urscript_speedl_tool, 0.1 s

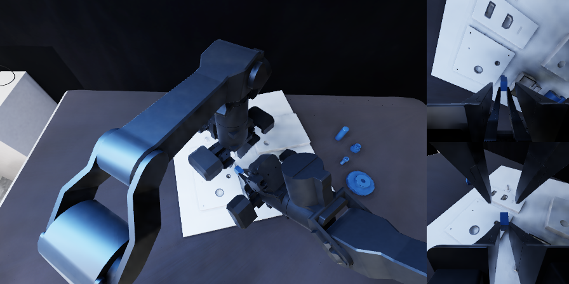R 52 466 197, -56 55 62, 75 0 67, 8. L 30 435 221, 7 99 -8, 75 0 67, 32. Camera 538, -3 85 53, 100 4 0

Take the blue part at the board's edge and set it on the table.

speedl(in_tool([0.000, 0.000, 0.000, 0.00, 0.00, 0.00]), a=5) # right
rq_move(248) # right
speedl(in_tool([-0.004, 0.007, 0.021, -0.06, 0.01, 0.05]), a=5) # left
rq_move(161) # left
